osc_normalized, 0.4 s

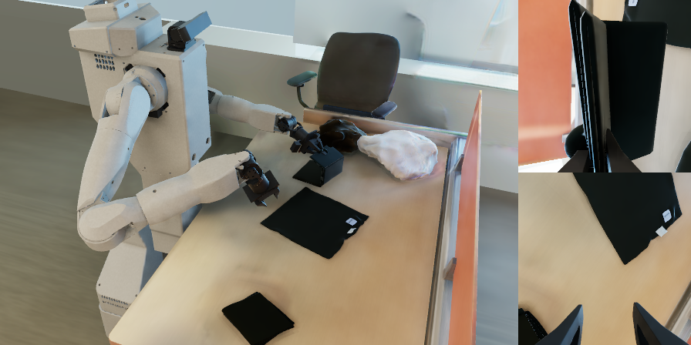R 466 -203 288, 21 45 -87, 70 55 45, 39. L 522 343 146, 86 -38 -34, -37 -2 -93, 9. Camera 862 -1466 1298, -27 78 -56, 95 32 0

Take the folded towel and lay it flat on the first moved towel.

[0.000, 0.000, 0.000, 0.000, 0.000, 0.000, 0.11, -0.081, 0.281, -0.127, 0.171, -0.020, 0.028, 1.00]
